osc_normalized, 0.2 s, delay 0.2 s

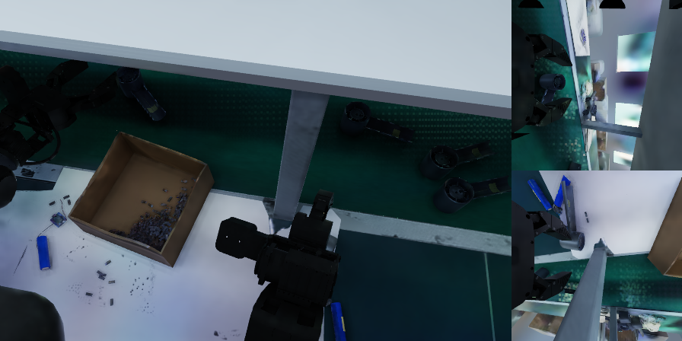R 364 -262 98, 52 -20 -83, 83 -9 54, 82. L 633 251 129, 93 -32 -18, -33 -94 0, 82. Camera 120 -183 770, 45 8 -89, 17 -99 0

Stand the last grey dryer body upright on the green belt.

[-0.040, 0.027, -0.025, 0.046, 0.011, -0.039, -0.52, 0.000, 0.000, 0.000, 0.000, 0.000, 0.000, -0.52]
